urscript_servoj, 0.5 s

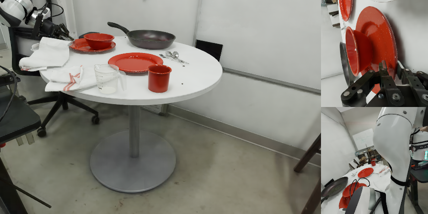R joints 53 74 -16 -69 -51 118 44, 637 307 25, 52 -68 -51, -31 40 -86, 24. Camera -1 -801 357, 70 50 -52, 62 -78 7
servoj([0.9184, 1.2957, -0.2809, -1.1996, -0.8985, 2.0593, 0.7762])
rq_move(185)

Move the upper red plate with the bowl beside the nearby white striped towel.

servoj([0.9267, 1.2946, -0.2815, -1.1954, -0.9060, 2.0307, 0.7702])
